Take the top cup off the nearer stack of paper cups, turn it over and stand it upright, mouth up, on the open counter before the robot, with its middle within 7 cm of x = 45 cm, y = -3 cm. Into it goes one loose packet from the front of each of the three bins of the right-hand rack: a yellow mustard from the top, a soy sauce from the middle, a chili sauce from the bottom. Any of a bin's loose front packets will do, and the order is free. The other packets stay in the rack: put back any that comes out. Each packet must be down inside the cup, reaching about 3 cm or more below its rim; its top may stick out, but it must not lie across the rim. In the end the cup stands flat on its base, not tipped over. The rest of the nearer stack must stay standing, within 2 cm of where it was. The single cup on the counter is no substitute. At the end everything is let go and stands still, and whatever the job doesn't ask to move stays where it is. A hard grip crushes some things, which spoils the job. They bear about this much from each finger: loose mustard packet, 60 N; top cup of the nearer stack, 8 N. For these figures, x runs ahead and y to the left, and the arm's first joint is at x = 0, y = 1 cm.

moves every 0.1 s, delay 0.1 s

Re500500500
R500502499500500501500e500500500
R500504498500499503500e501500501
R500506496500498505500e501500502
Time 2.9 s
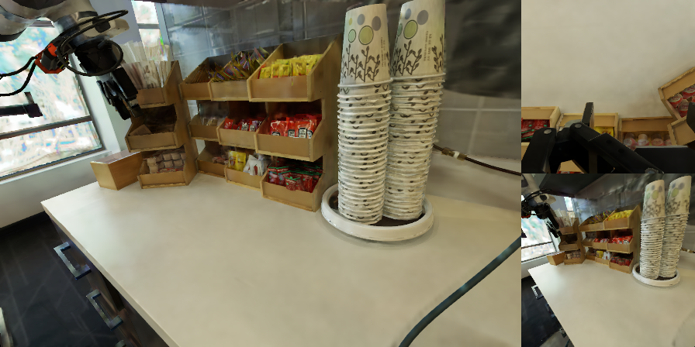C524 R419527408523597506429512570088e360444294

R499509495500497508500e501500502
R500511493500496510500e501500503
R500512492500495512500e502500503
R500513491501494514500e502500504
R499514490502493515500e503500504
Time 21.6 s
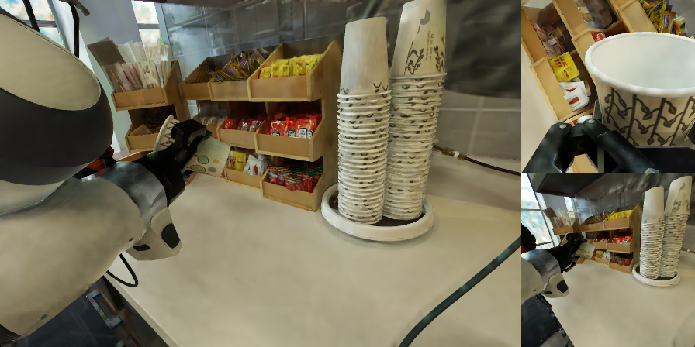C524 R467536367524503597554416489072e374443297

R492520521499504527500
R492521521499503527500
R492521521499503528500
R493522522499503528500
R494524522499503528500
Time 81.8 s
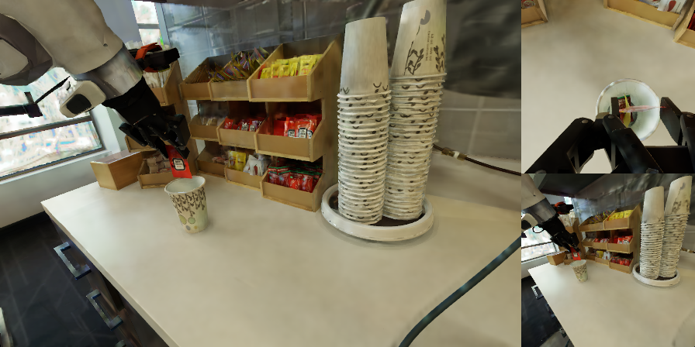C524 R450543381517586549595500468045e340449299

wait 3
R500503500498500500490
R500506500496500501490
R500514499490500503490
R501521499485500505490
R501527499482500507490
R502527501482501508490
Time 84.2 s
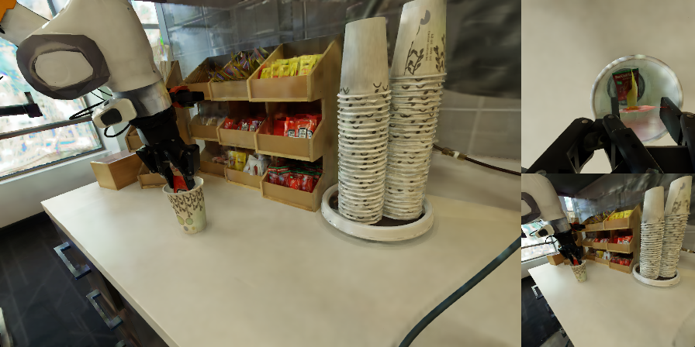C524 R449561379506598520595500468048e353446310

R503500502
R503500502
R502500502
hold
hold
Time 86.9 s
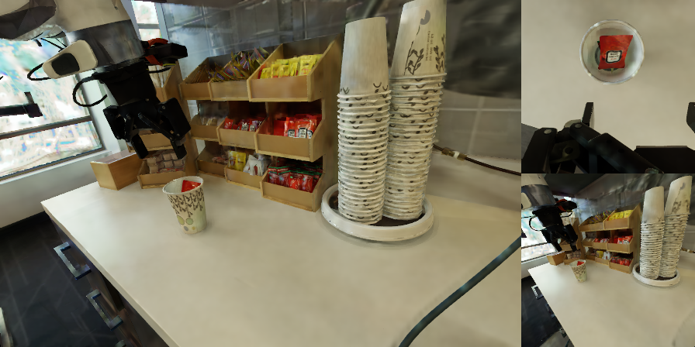C524 R449540365508598519594499465088e335451307

R489500496501497501500
R490499497
R493499498
R496499499
hold
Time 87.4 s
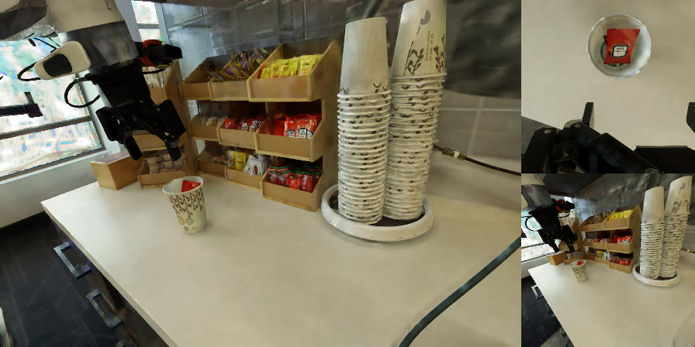C524 R447541364507598519595499468088e333452306

hold
R501500502
R501500502
R501500502
R501500502
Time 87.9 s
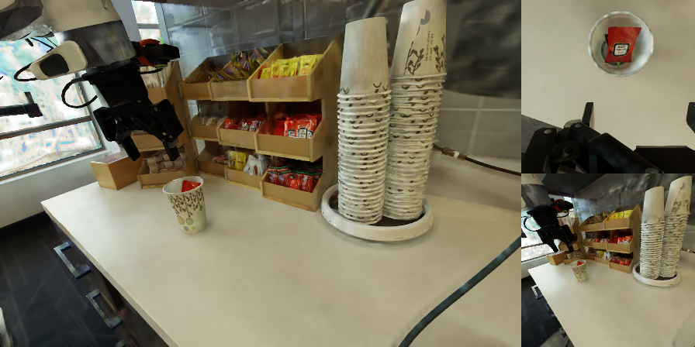C524 R446540364507598520595499468088e332452306

hold
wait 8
R502499501
R502499501
hold
hold
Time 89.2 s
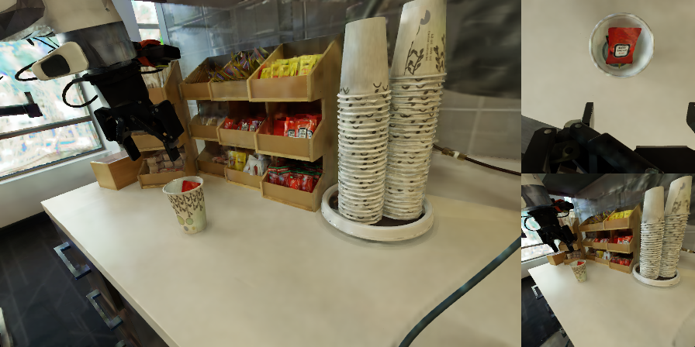C524 R446541364507598520595500468088e333452306

hold
hold
hold
hold
hold
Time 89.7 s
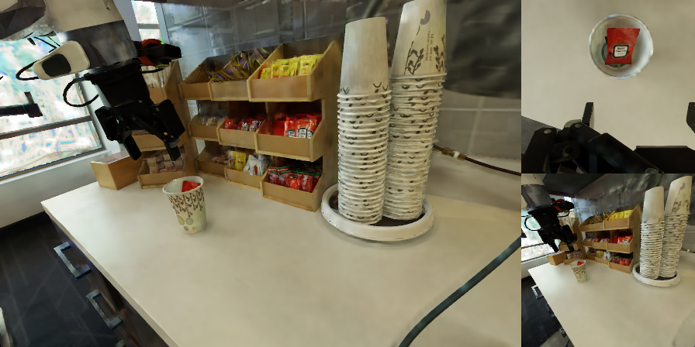C524 R447540364507598520595500468088e333452306

hold
hold
hold
hold
hold
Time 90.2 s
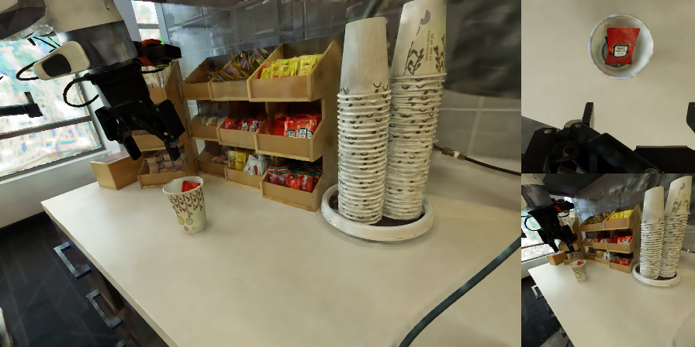C524 R447540364507598520595500468088e333452306

done
